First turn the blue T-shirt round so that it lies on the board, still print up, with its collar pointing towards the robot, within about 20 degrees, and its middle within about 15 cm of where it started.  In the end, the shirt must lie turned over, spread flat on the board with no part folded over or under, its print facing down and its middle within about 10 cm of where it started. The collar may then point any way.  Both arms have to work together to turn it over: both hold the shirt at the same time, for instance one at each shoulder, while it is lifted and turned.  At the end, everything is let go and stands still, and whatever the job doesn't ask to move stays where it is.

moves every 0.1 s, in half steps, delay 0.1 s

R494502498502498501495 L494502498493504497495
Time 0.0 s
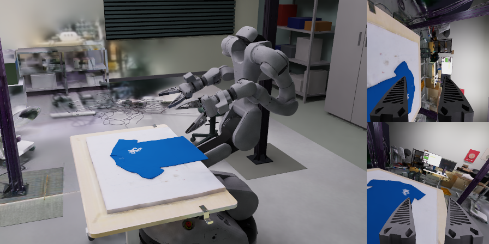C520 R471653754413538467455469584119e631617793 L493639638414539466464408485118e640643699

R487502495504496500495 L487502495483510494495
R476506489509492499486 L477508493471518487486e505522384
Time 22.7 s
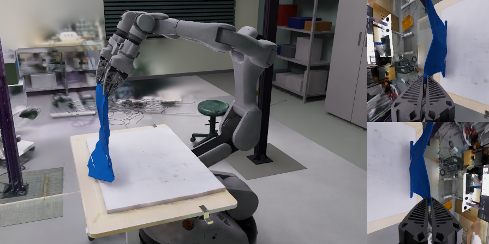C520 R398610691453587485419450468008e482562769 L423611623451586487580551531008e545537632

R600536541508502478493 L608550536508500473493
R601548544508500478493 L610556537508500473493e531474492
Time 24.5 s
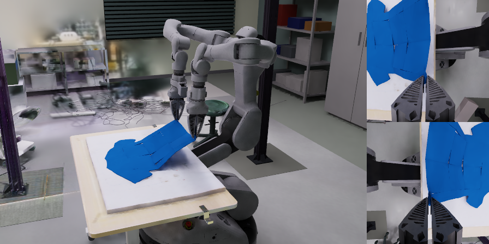C520 R491670727492600501407493464008e482566795 L517673658491600502593508536008e565548611

R543592512e498516495 L544592519
R529580502 L539594515
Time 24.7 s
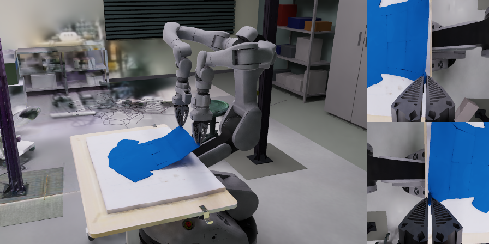C520 R497682730492600502407494464008e482571795 L523683659491600501593508536008e562554610

R518572498 L530584511e474532505
R519570501 L519572511e472518511
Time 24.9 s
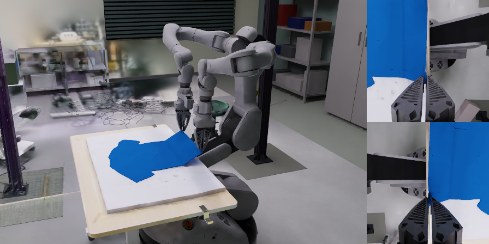C520 R498687730491600501407493464008e482572795 L525690660491600501593508536008e561559610

R505552498e498502489 L496544505
R501536496e499486487 L494530504
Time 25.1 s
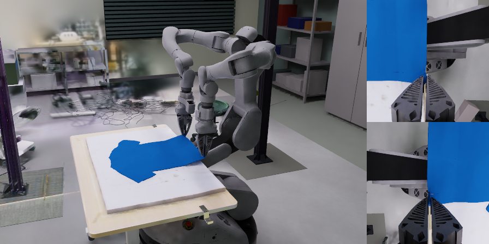C520 R501695731493600502407494464008e482576794 L528698661493600501593506536008e557561611

R492512488 L496518500
R495502492 L496508500e491490507
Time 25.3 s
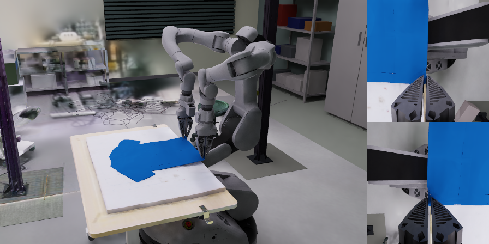C520 R501698731493600502407494464008e481575792 L528701661493600501593506536008e556562611

R496500494 L495504502e493486506
R495500496 L489498502
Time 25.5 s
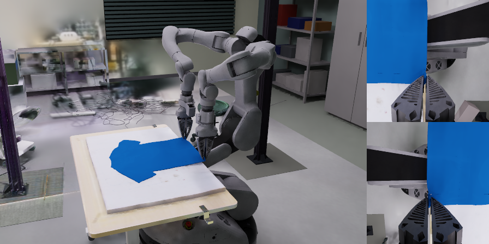C520 R501698731493600502407494464008e481575792 L529702661493600501593506536008e556562612

R495500496 L492500504
R496500494 L494502504
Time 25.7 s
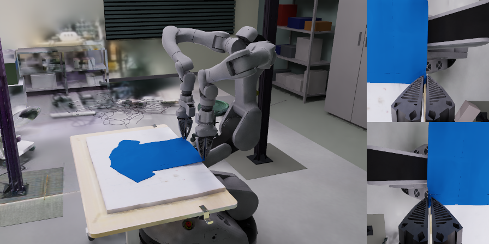C520 R501698731492600502407493463008e481575792 L528701661493600501593507536008e556561612

R500500496 L497502503
hold
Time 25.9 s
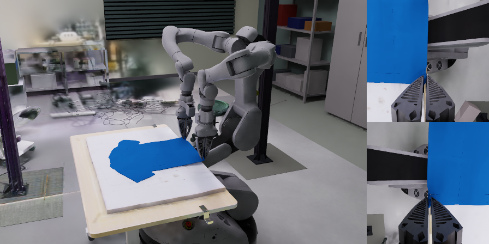C520 R501698731492600502407493463008e481575792 L528701661492600501593507536008e555561612

R500500496
R500500496
R500500496
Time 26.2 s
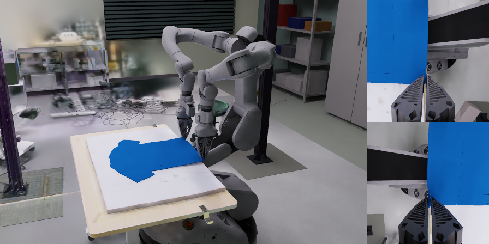C520 R501698731492600502407493463008e481575792 L528702661492600501593507536008e555561612

R500500496498500499533 L499500502502500501533
R500498496498500499533 L499498502502500501533
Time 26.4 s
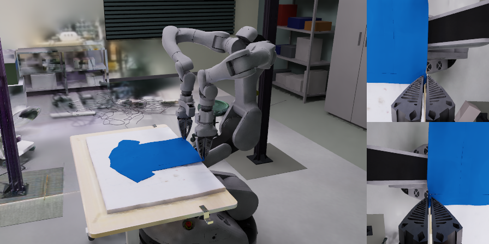C520 R501698731492600501407493463011e481575792 L528702661492600502593507536011e556561612

R498496499500500500525 L502496501500500500525e491472512
R497494501500500500505e499472491 L503494499498500499505e487464519
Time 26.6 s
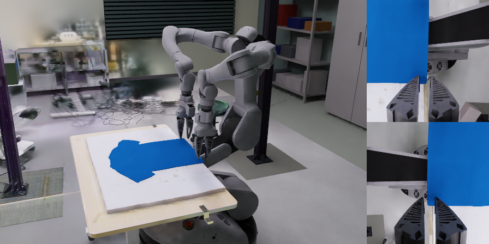C520 R501698730493600501407493463035e481575792 L527702661492600502593507536035e556561612

R497484503e500460494 L488478498
R496470499 L491470495
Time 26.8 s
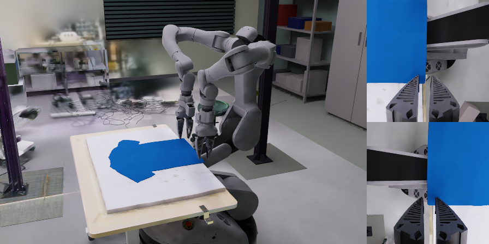C520 R501698730492600501407493464039e481572792 L528701662492600502593506536038e554557614

R488448504 L492450486502500501500
R478430509498500499500 L490430475504500501500e553426496
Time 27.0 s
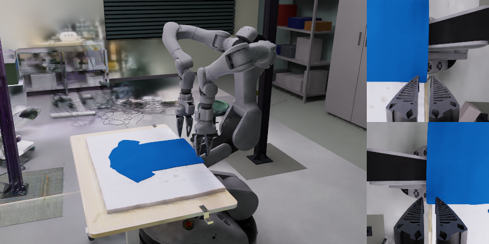C520 R500696730492600501407493463039e482570792 L527699662492600502593507536038e555555614

R449418517494500500500 L471418451505500504500e583420488
R428416522490500498500 L447408442508502507500
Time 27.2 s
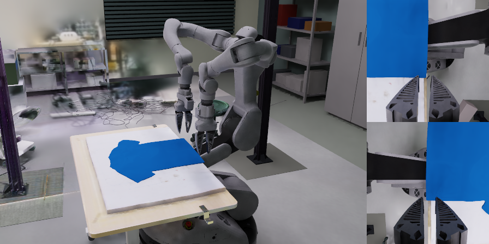C520 R500690731494600500407494463039e483565795 L529694659494600503593505536038e559549613

R412426529489504496506e549462608 L443418430512500509506
R407436532487504495506e556474602 L438430421514498509506
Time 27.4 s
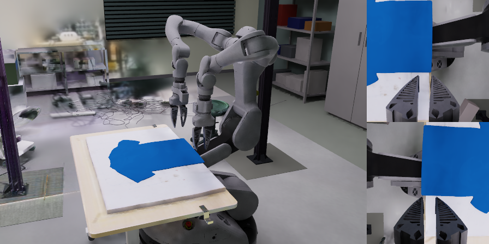C520 R491680734495600496408494462040e487561807 L524684652492599507594505535039e571542611

R398442522484502496506 L431438415514498509507
R395448523484504496500 L430446412514498509505
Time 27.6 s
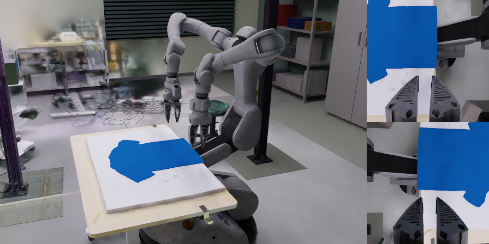C520 R482675737497600492407494463044e492558816 L518679645490599512593505535043e580541609

R407460521486504497505 L441460423512498509505
R421468517485502499500e529524543 L452470433511498506500
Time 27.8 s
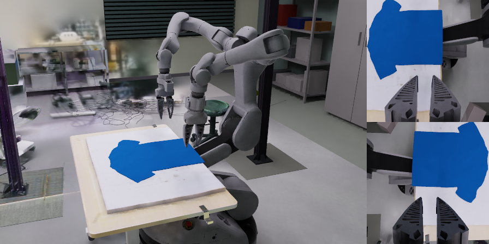C520 R475672739498599489407494463046e496558821 L513675638488598515593506535046e585541608

R444480513490502498500e519524529 L469482452507500503500
R461490513493502497500 L480490463506500502500
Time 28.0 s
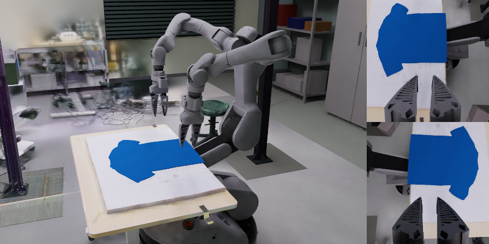C520 R466668741499599483407493464048e499560826 L507672631486597519593507536048e588542607

R478498509 L492498480
R492500505 L502502490
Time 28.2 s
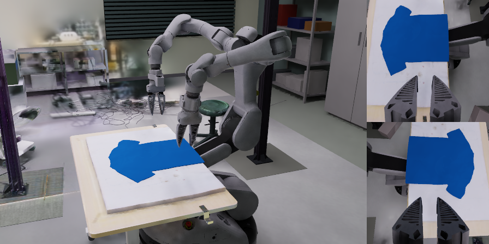C520 R462667741499598481407492464048e500562828 L505671628484597521593507536048e588542607

R499502504 L505504498
R499502504 L505504498
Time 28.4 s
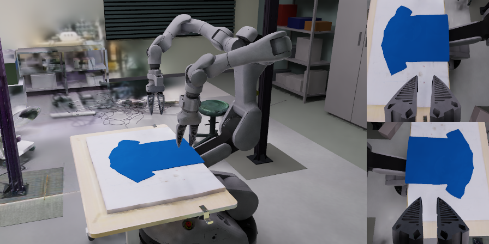C520 R462667741500598481407493464048e501562828 L505671628484596521593507536048e588542607

R499502504 L505502498
R499502504 L505502498
L503502497
hold
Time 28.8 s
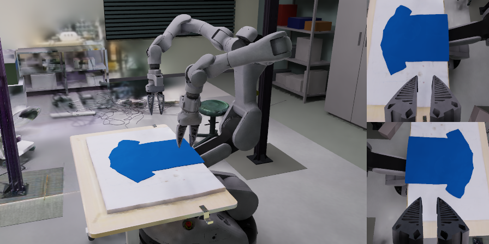C520 R462667742499598481407493464048e501562828 L505671628485596521593507536048e588542607

hold
hold
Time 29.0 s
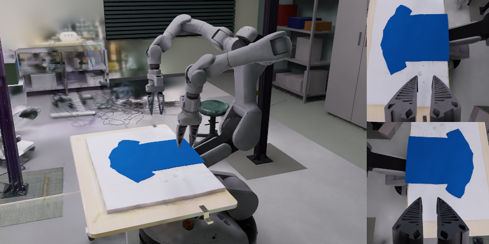C520 R462667742500598481407493464048e501562828 L505671628485597521593507536048e588543607

hold
hold
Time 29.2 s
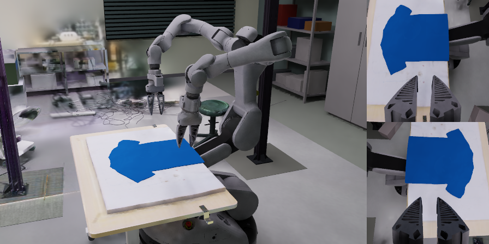C520 R462668742500598481407493464048e501562828 L505671627485597521593507536048e588543607

hold
hold
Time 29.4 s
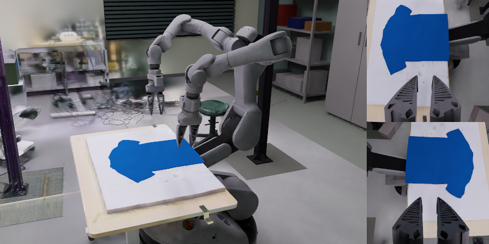C520 R462668742500598481407493464048e501562828 L505671628485597521593507536048e588543607

hold
hold
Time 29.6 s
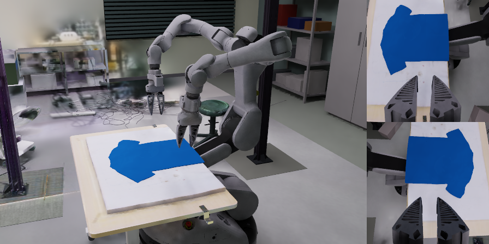C520 R462668742500598481407493464048e501562828 L505671628485597521593507536048e588543607

hold
hold
